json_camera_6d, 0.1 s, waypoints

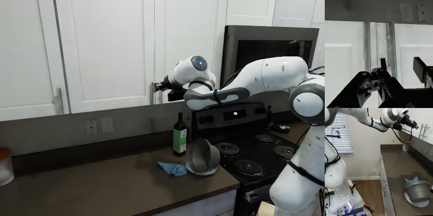R -17 -96 1097, -47 23 85, -84 16 -51, 46. Camera 794, 0 -95 -30
{"arm": {"position": [-0.017, -0.096, 1.097], "rotation": [0.251, 0.960, -0.121, -0.845, 0.156, -0.512], "gripper": 0.046}}

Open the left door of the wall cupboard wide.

{"arm": {"position": [-0.020, -0.100, 1.099], "rotation": [0.250, 0.962, -0.110, -0.844, 0.160, -0.512], "gripper": 0.046}}
